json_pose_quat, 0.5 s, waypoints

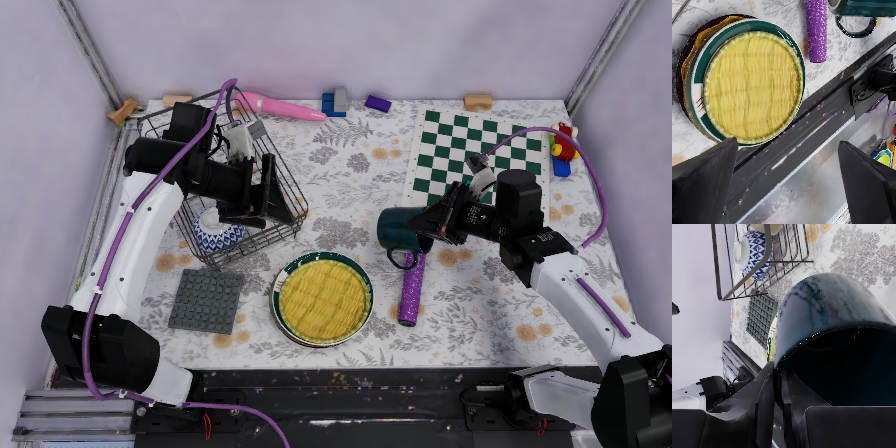R 292 -107 205, 53 75 -39, 13 -53 -84, 6. L 269 140 258, 20 -69 -70, -29 -72 63, 69. Camera -161 46 979, 50 -1 -87, -1 -100 1
{"right": {"position": [0.292, -0.107, 0.205], "rotation": [0.478, -0.831, 0.082, -0.273], "gripper": 0.006}, "left": {"position": [0.269, 0.140, 0.258], "rotation": [0.359, 0.916, -0.098, 0.148], "gripper": 0.069}}

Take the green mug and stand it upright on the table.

{"right": {"position": [0.272, -0.155, 0.160], "rotation": [0.333, -0.918, 0.052, -0.210], "gripper": 0.000}, "left": {"position": [0.297, 0.195, 0.223], "rotation": [0.238, 0.956, -0.098, 0.144], "gripper": 0.078}}
